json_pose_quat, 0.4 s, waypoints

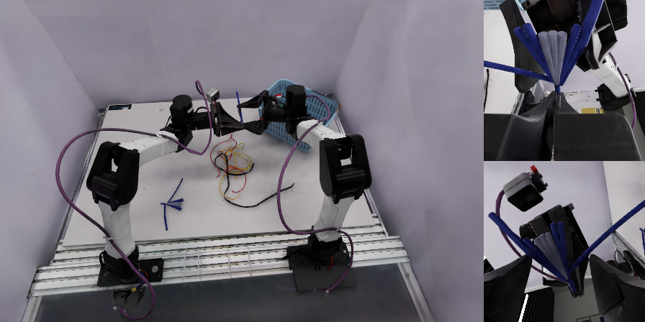R 417 -89 258, 37 91 -16, -32 -3 -95, 69. L 375 -80 255, 9 -100 -2, -16 -3 99, 3. Camera -186 -46 864, 57 -4 -82, -8 -100 -1
{"right": {"position": [0.417, -0.089, 0.258], "rotation": [0.649, -0.717, 0.252, -0.033], "gripper": 0.069}, "left": {"position": [0.375, -0.080, 0.255], "rotation": [0.695, 0.713, -0.027, 0.088], "gripper": 0.003}}

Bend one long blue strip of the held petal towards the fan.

{"right": {"position": [0.441, -0.087, 0.271], "rotation": [0.689, -0.698, 0.148, -0.131], "gripper": 0.064}, "left": {"position": [0.374, -0.080, 0.257], "rotation": [0.699, 0.708, -0.039, 0.091], "gripper": 0.000}}
